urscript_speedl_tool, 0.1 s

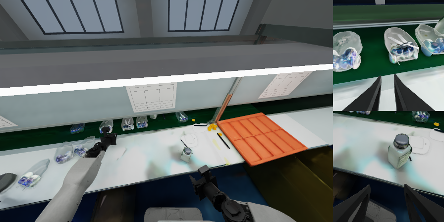R 156 604 137, -32 62 71, 91 0 41, 59. L -402 671 423, 4 45 89, 100 -3 -3, 22. Base. Camera 740, 0 70 71, 100 0 0

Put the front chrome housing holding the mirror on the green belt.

speedl(in_tool([0.000, 0.000, 0.000, 0.00, 0.00, 0.00]), a=5) # right
rq_move(90) # right
speedl(in_tool([-0.039, 0.039, -0.135, 0.10, 0.05, 0.03]), a=5) # left
rq_move(191) # left
set_base([0.000, 0.000, 0.00])
